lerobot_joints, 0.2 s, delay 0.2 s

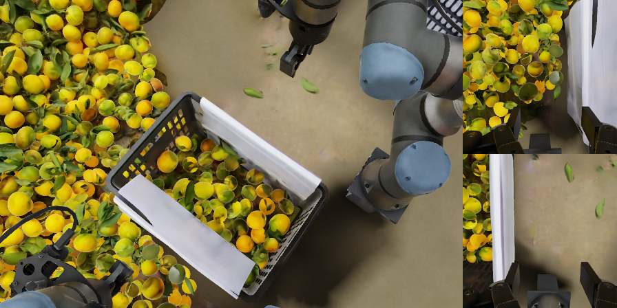R joints -65 -70 -102 -98 91 22, 364 -293 530, -2 0 -100, 3 -100 0, 61. L joints -73 -69 -105 -94 89 18, 370 291 530, 5 0 -100, -3 -100 0, 62. Camera 238 108 1215, 16 -21 -96, -80 -60 0
{"right_j1.pos": -65.2, "right_j2.pos": -70.4, "right_j3.pos": -102.4, "right_j4.pos": -98.0, "right_j5.pos": 90.9, "right_j6.pos": 22.4, "right_grip.pos": 69, "left_j1.pos": -72.6, "left_j2.pos": -68.6, "left_j3.pos": -104.5, "left_j4.pos": -94.0, "left_j5.pos": 89.1, "left_j6.pos": 18.4, "left_grip.pos": 70}

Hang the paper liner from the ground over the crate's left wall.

{"right_j1.pos": -66.2, "right_j2.pos": -70.4, "right_j3.pos": -101.7, "right_j4.pos": -98.7, "right_j5.pos": 90.9, "right_j6.pos": 21.4, "right_grip.pos": 70, "left_j1.pos": -71.5, "left_j2.pos": -68.5, "left_j3.pos": -103.9, "left_j4.pos": -94.6, "left_j5.pos": 89.1, "left_j6.pos": 19.6, "left_grip.pos": 71}
